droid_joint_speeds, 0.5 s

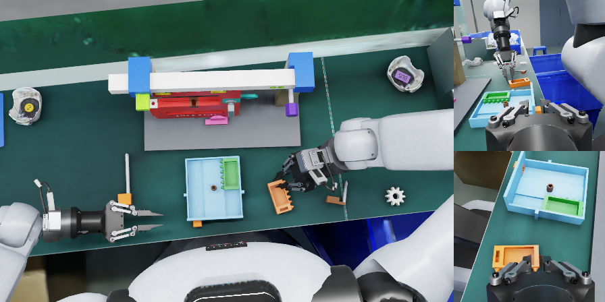R joints -136 -39 52 118 42 -3 -20, 241 -136 19, -10 49 -87, 98 19 -1, 16. L joints 94 -29 -23 -102 -34 -29 66, 181 141 92, -7 -96 -26, -100 7 0, 20. Camera 120 -3 1273, 17 -2 -99, -11 -99 0

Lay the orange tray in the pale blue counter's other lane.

[-0.02, -0.01, 0.01, 0.00, -0.01, 0.00, 0.02, 1.00, 0.00, 0.00, 0.00, 0.00, 0.00, 0.00, 0.00, 0.78]
